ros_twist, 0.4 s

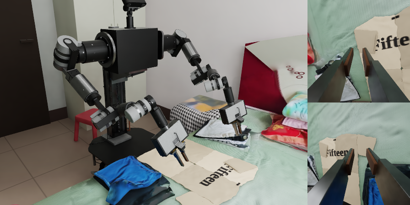R 772 -298 218, 38 29 -88, -2 -95 -33, 23. L 780 160 192, 30 15 -94, -23 -95 -22, 17. Base. Camera 1314 -997 798, -68 65 -34, 69 72 0

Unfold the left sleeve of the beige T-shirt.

right_twist: {linear: {x: 0.024, y: 0.087, z: -0.001}, angular: {x: 0.00, y: 0.00, z: 0.09}}
right_gripper: {position: 0.023}
left_twist: {linear: {x: 0.000, y: 0.000, z: 0.000}, angular: {x: 0.00, y: 0.00, z: 0.00}}
left_gripper: {position: 0.016}
cmd_vel: {linear: {x: 0.006, y: -0.011}, angular: {z: -0.100}}
